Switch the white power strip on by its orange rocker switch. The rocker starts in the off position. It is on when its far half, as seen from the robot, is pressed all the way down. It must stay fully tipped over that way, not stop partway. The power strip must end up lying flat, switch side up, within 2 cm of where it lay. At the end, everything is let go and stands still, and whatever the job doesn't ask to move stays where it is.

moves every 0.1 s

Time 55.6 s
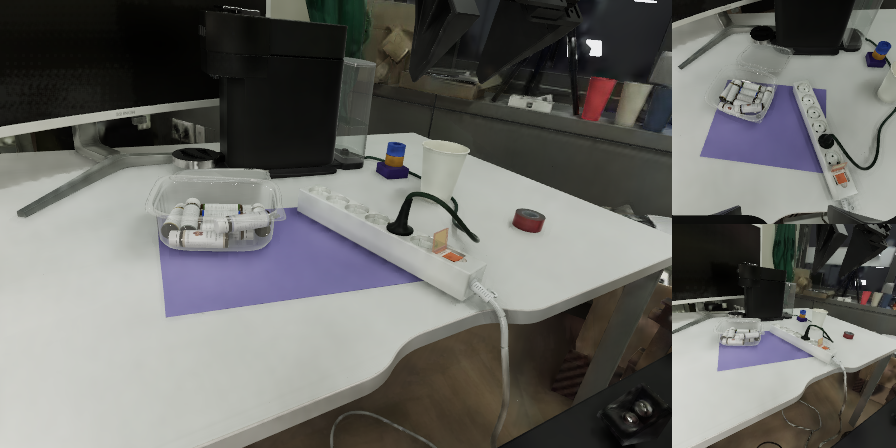C526 R526505345463567565587499550073

R507512507498498499460
R513523514496496497460
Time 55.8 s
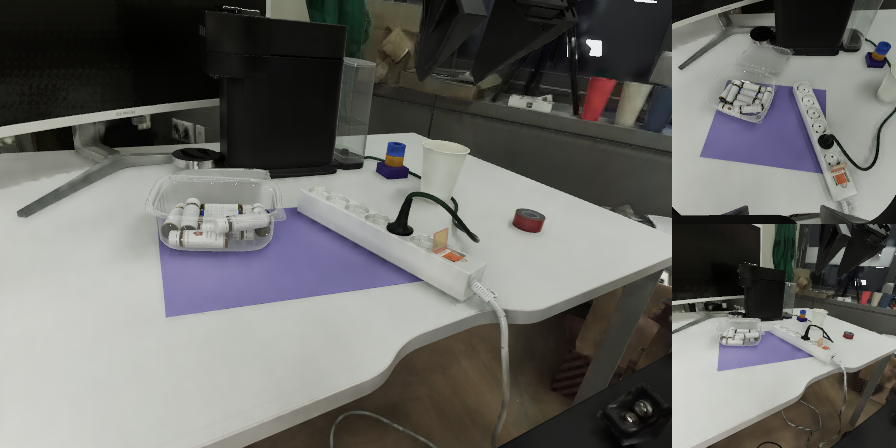C526 R526505346463566565587499550061

R519535519494494495460
R513536513493493495461
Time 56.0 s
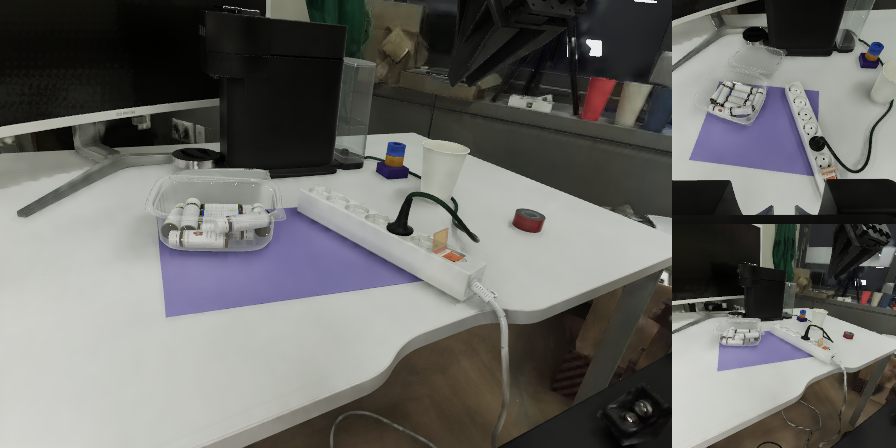C526 R531508350464567565587499549010

R511543510492491494482
R511543511492490495500
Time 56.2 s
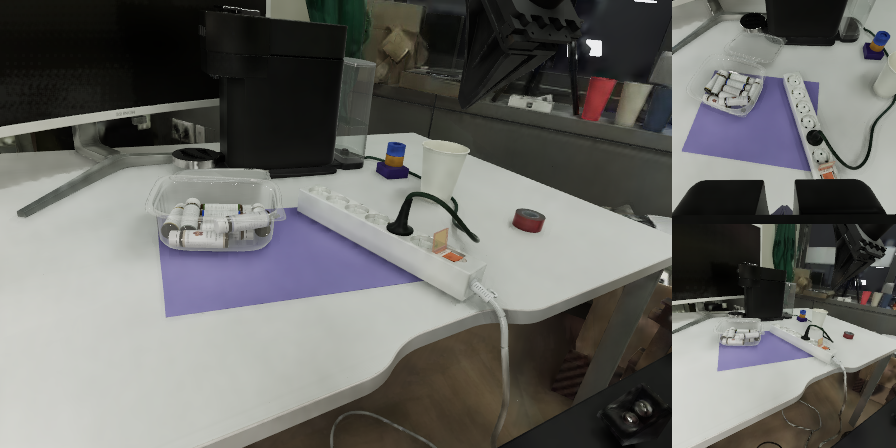C526 R532512352464570561585499552000

R515546516492489495500
R513539512493492495500
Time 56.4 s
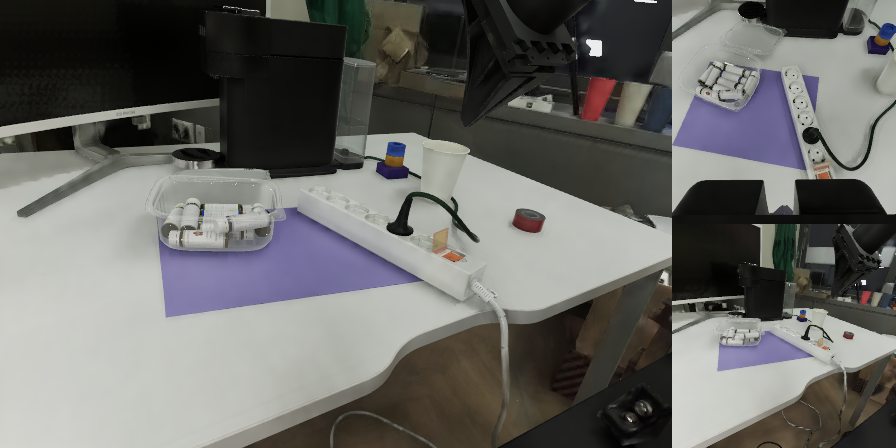C526 R536518355464573558584499554000

R512540510493491495500
R511540511493490495500
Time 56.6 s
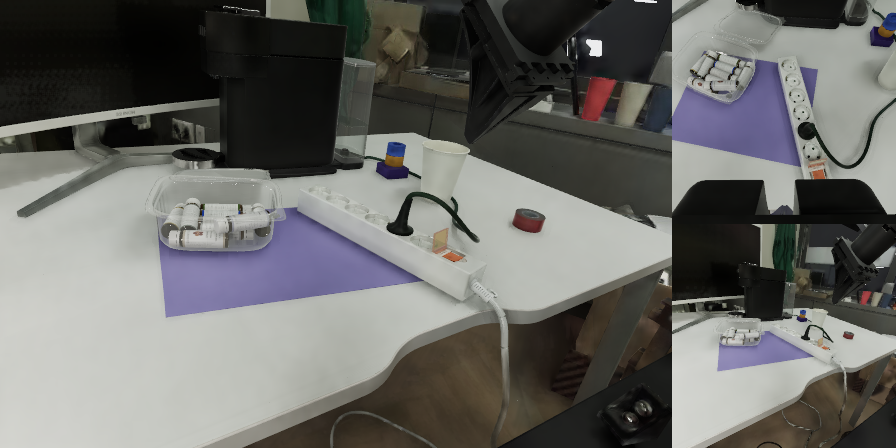C526 R537520357464574556583498556000

R515546515492489495500
R514540511492492496500
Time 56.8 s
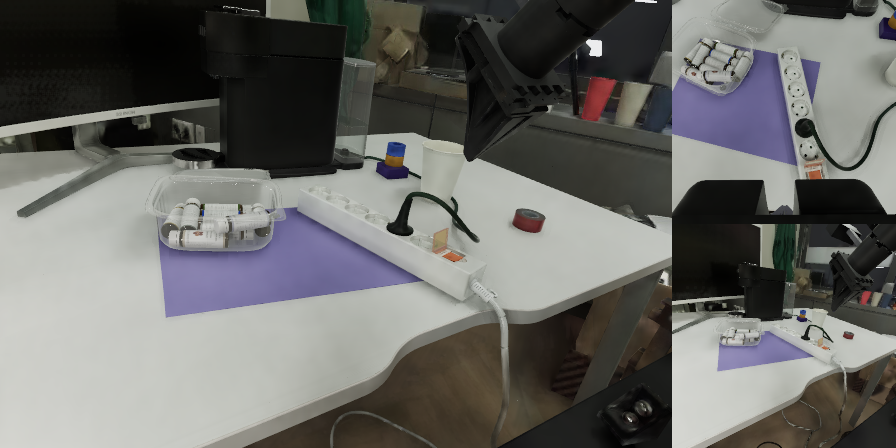C526 R539526359463577553581498559000

R514537510493492496500
R512535512494490496500
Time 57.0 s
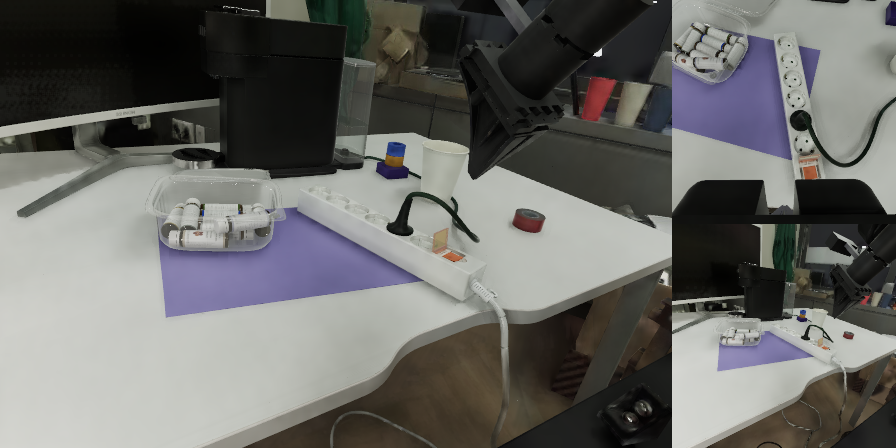C526 R542531361464579549580499561000

R514538515494490496500
R513532514495492496500
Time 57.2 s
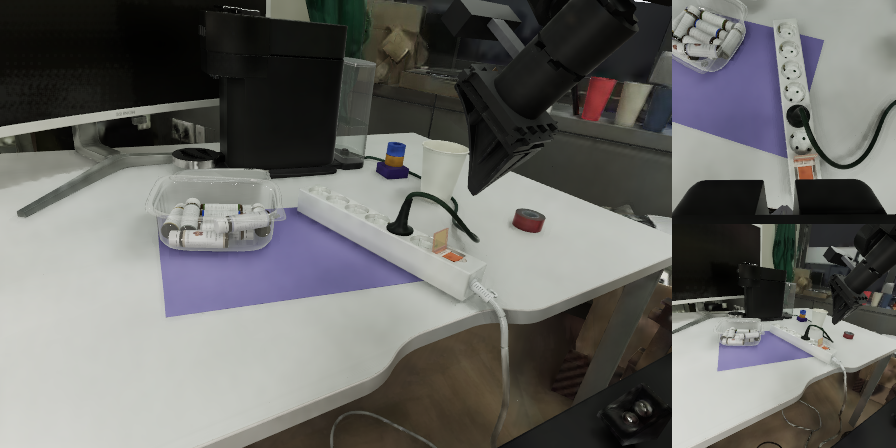C526 R545538364464582543577500564000

R511526511496493497500
R508520511498493498500
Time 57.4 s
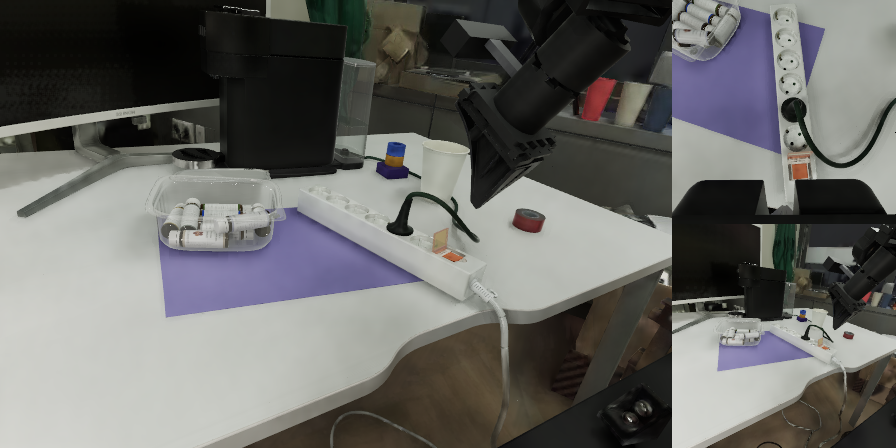C526 R546541365464584541575500566000

R507519511497493498500
R508520509497494498500
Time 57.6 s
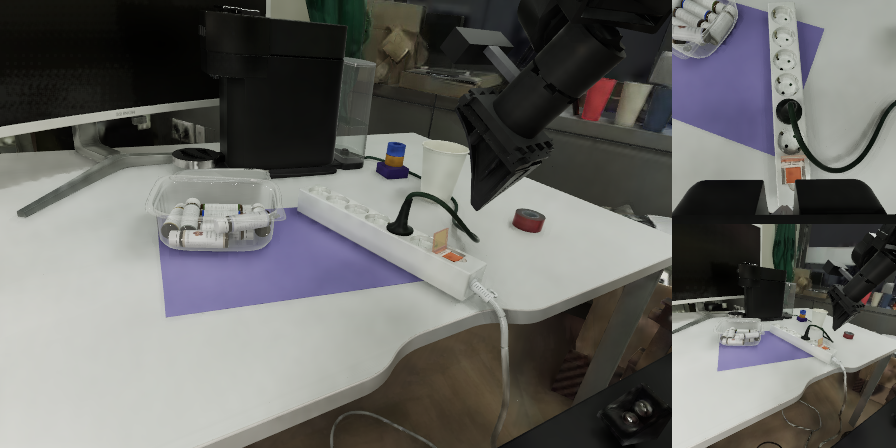C526 R548543367464584540574499568000

R507519506496495498500
R505517503496496499500
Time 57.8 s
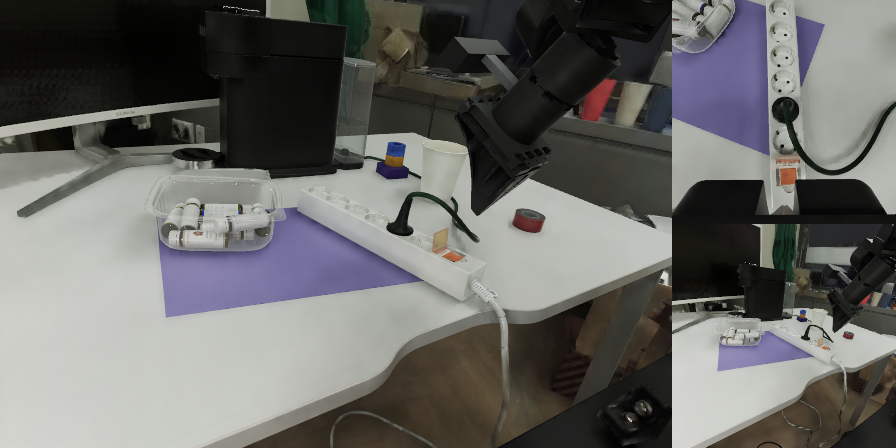C526 R549545369464585539573499569000

R505516503496496499500
R505516501496496499500
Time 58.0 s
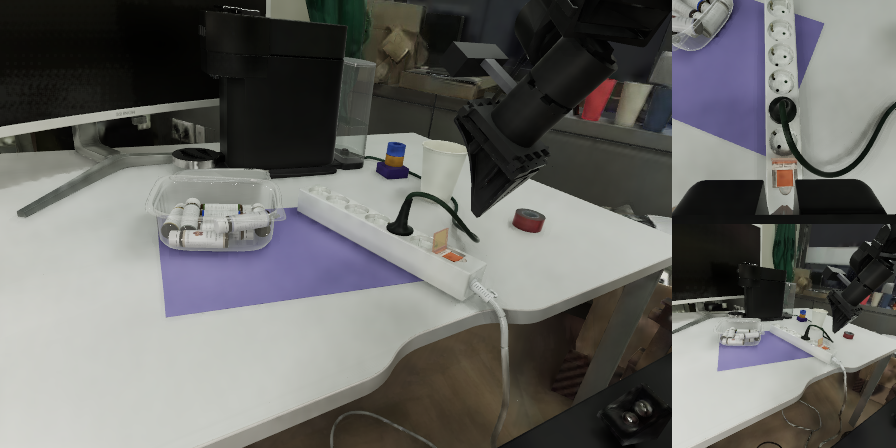C526 R549546370464585538572499569000

R505516501496497499500
R505517500496497499500
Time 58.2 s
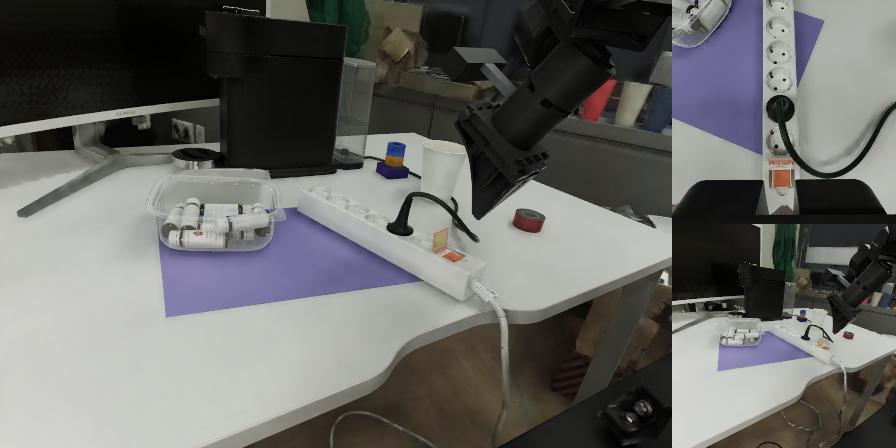C526 R550547370464585538571499570000

R503514499496497499500
R502512498496498500500
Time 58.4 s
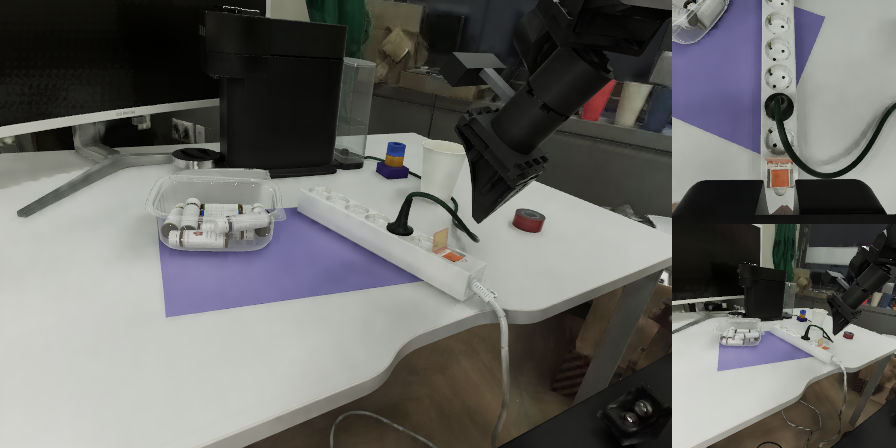C526 R550548371464586537571499571000

R501509498497498500500
R501508497497498500500
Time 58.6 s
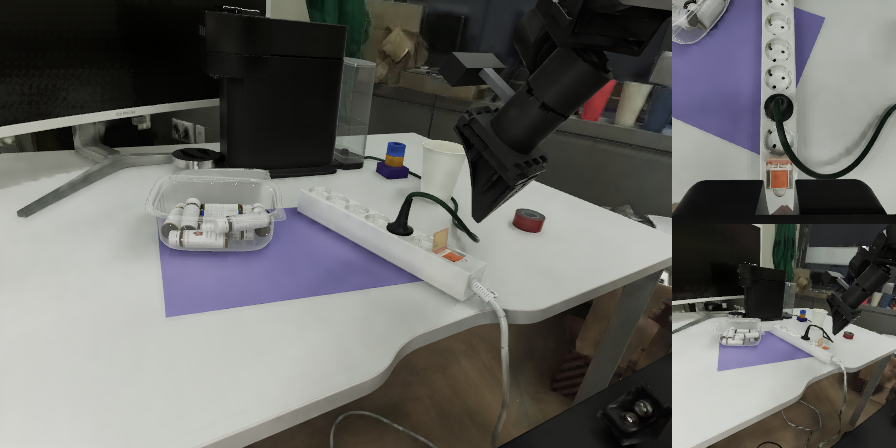C526 R550548371464586537571499571000

R502509497497498500500
R501509497497499500500
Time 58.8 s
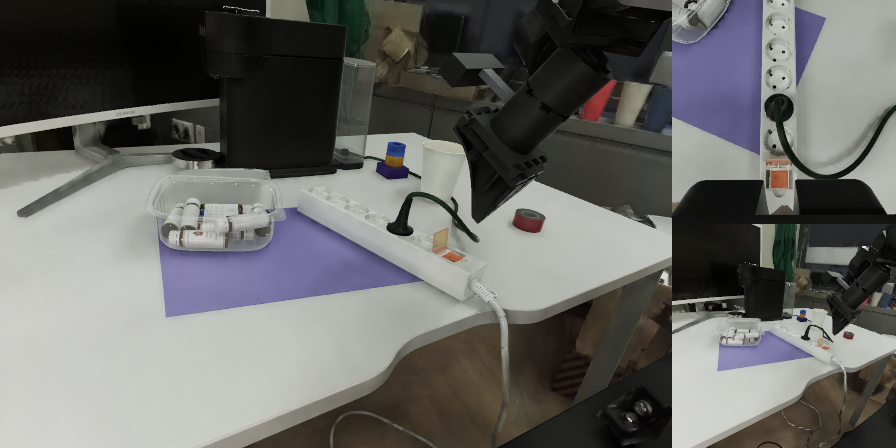C526 R550549371464586537570499571000

R501508497497499500500
R501506497
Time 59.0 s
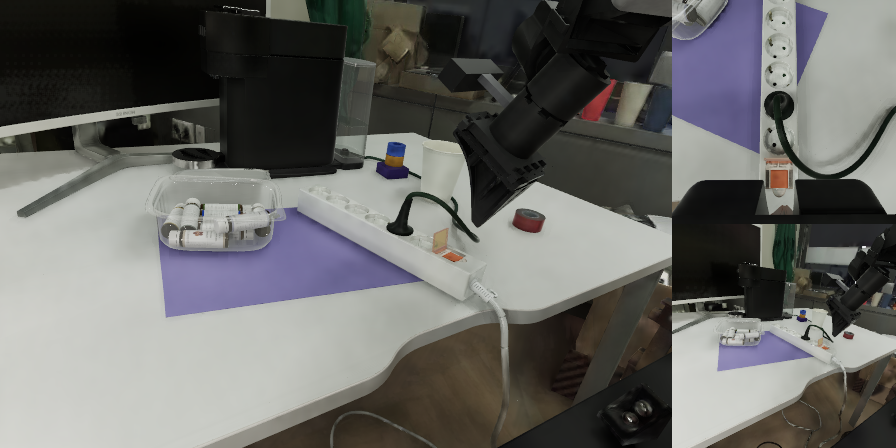C526 R550550371464586535570500571000

R500503497
R500501498
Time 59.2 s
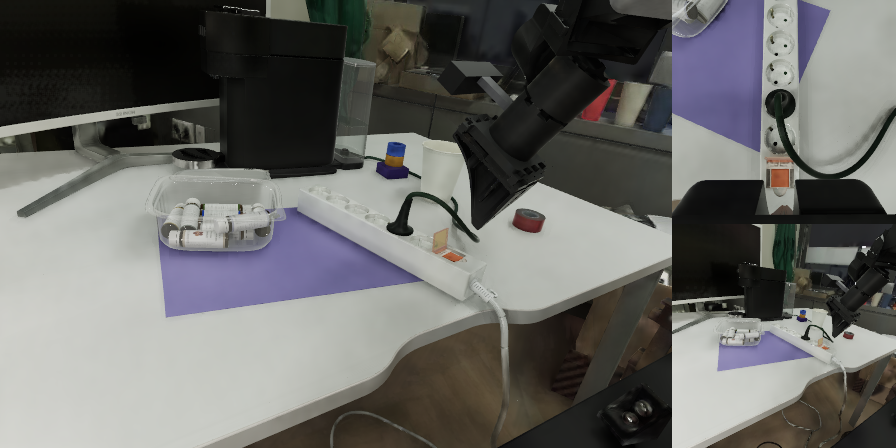C526 R551550370464586535570501572000

hold
hold
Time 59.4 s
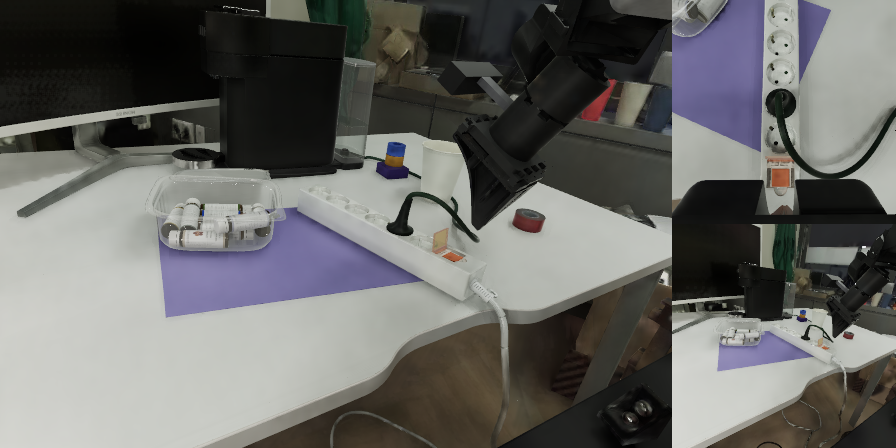C526 R551550370464587534570501572000

R495508503
R491514506
R489517508500501499500
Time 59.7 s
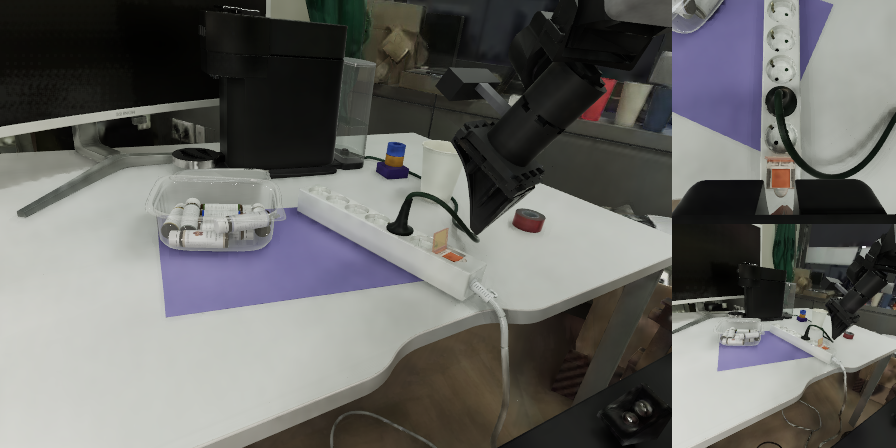C526 R550553370464587533569502572000

R491512509
R490508510
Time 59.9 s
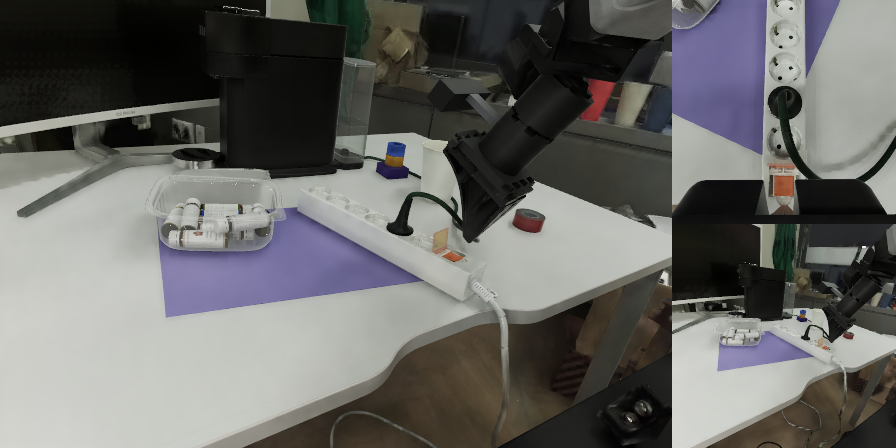C526 R549555370463588531569503572000

R492506511503502499500
R493507511503503498500
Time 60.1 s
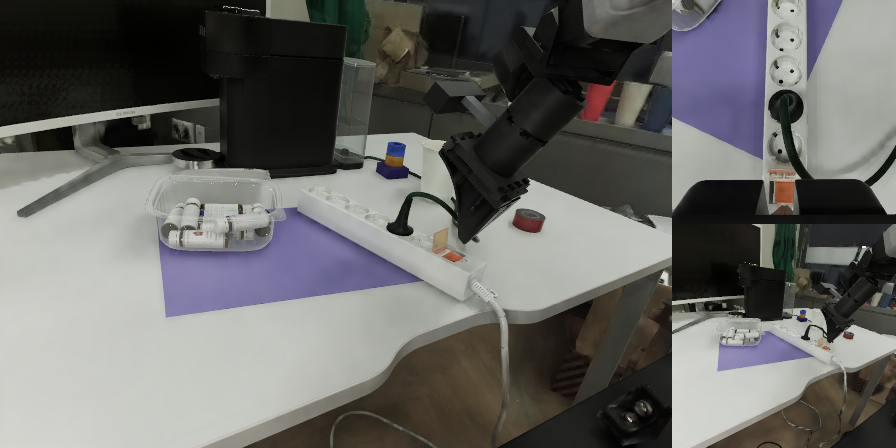C526 R548556371463587532569502573000

R494507510502503498500
R494506511503503498500
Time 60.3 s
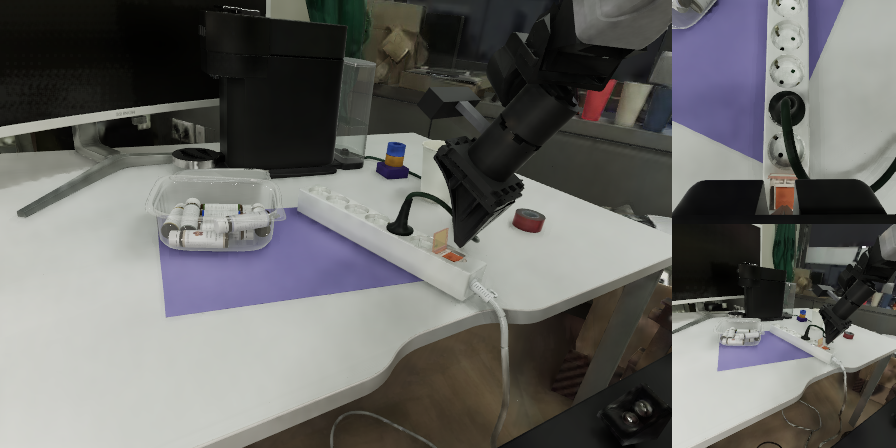C526 R547558372464588531569502573000

R494505511503503499500
R494505511503502499500
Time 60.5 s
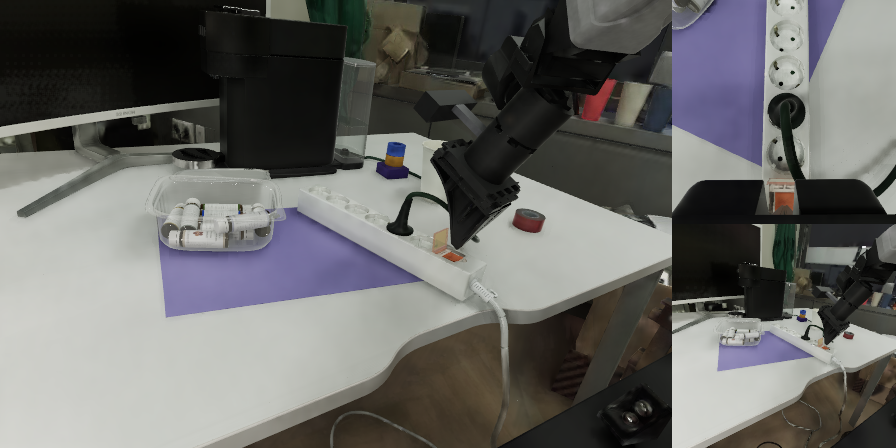C526 R546559372464588532569502572000

R495504510503502499500
R496502509503502499500
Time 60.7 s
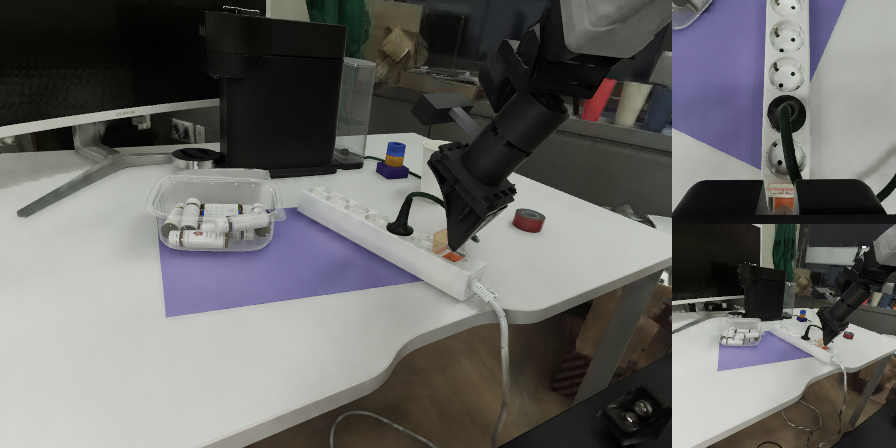C526 R546560373464588532569502573000

R497500507503503499500
R498499507502503499500
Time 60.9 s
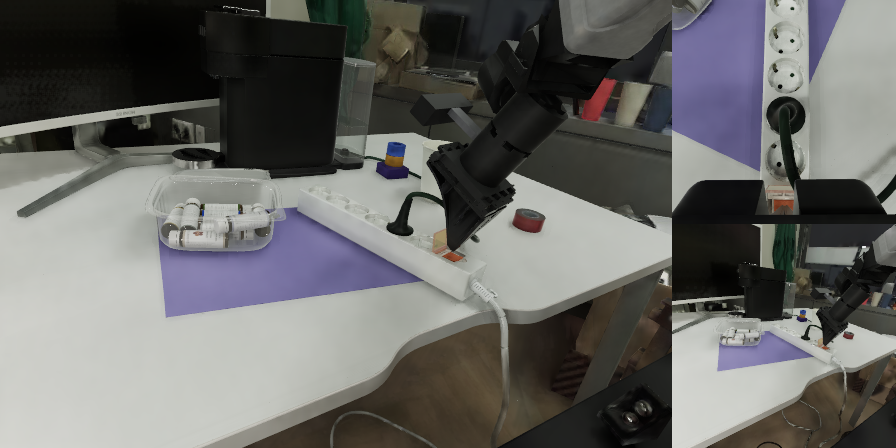C526 R546560373464588532569502572000

R498499506502502499500
R498499505
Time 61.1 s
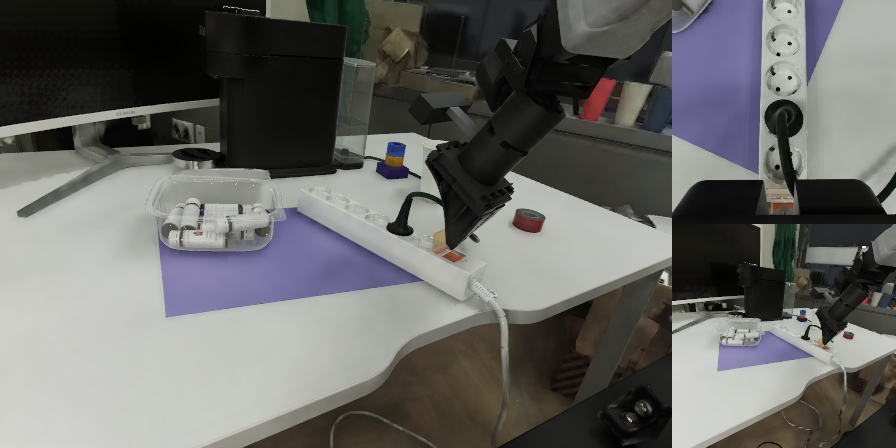C526 R545560374465588533570501572000

R499499503
hold
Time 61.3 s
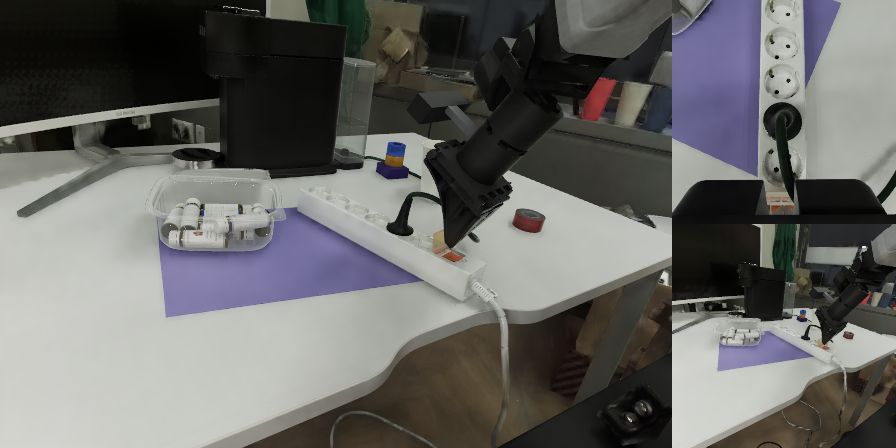C526 R545560374465587534570500571000

hold
R500504499499500500500
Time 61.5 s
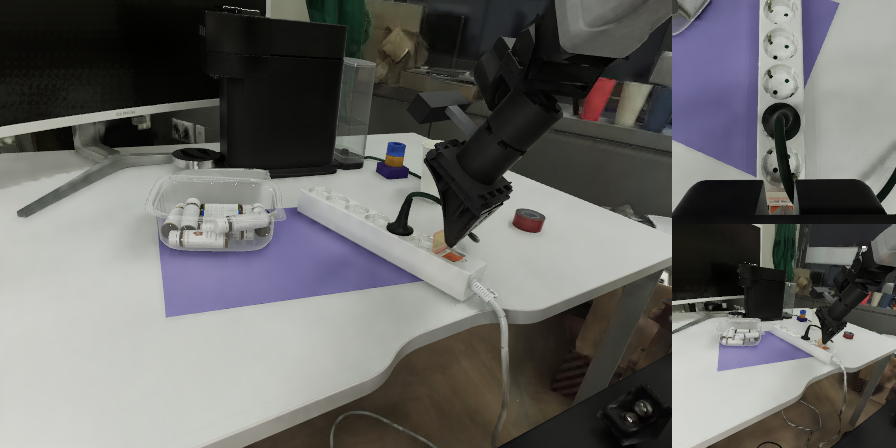C526 R545560375466587534570500571000

R500507498498500499500
R500510497
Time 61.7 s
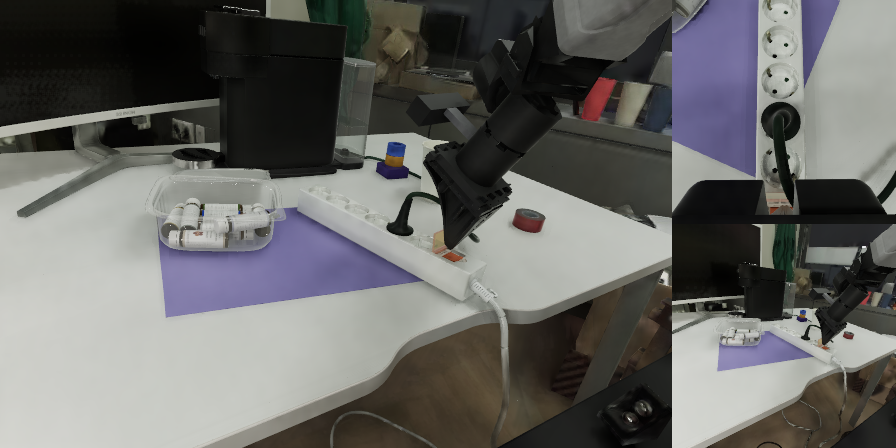C526 R545561375466588534570500571000

R500511496497500499500
R501511495
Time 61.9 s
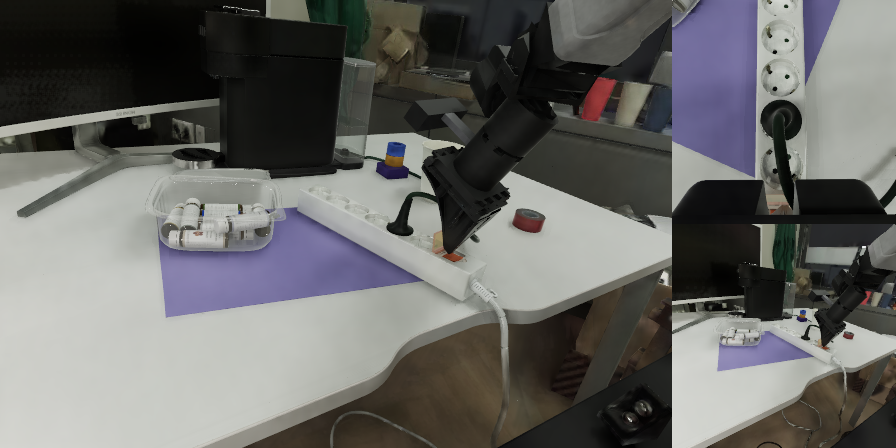C526 R545562374467588533571500571000

R501513493
R501516490
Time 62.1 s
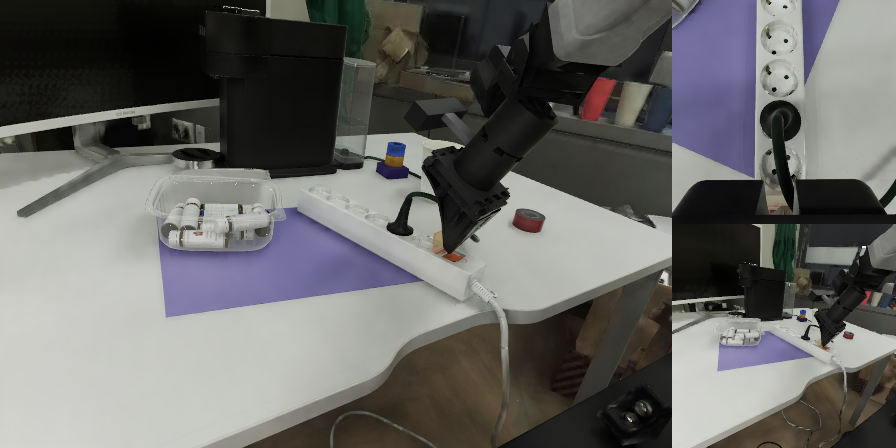C526 R545562375467588534571500571000

R502519488
R502520486497499500500
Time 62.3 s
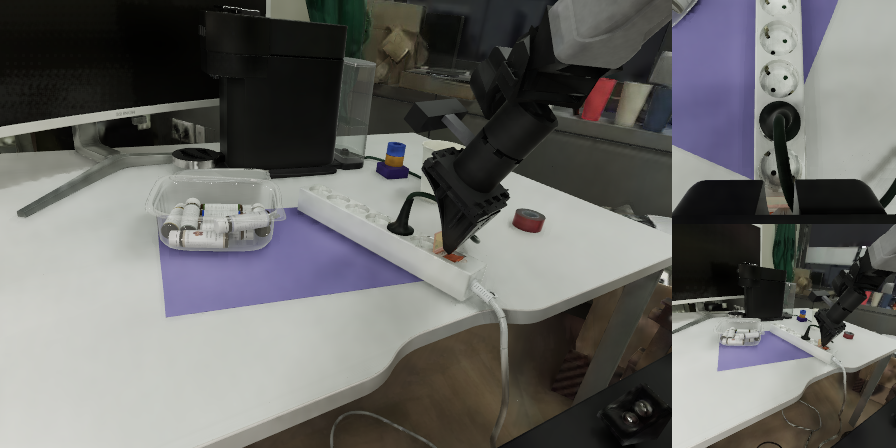C526 R545562375467588535571499571000

R502521483496499500500
R502523481496499500500
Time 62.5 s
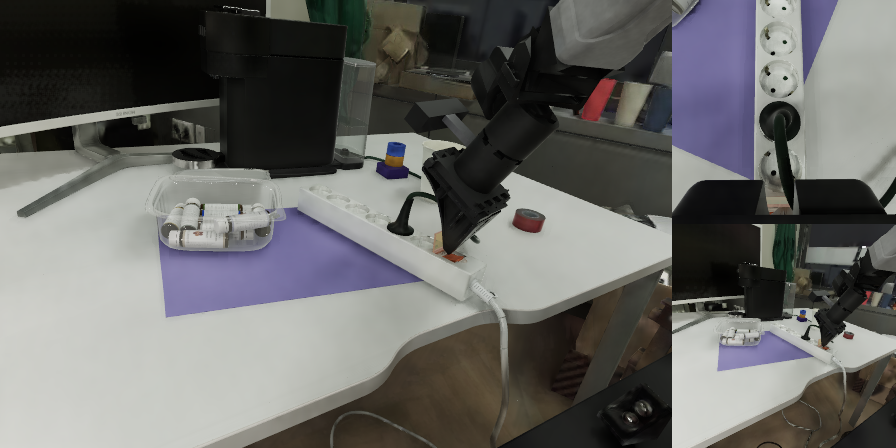C526 R545562375466587536571498571000

R502526480495499500500
R503527479494499500500
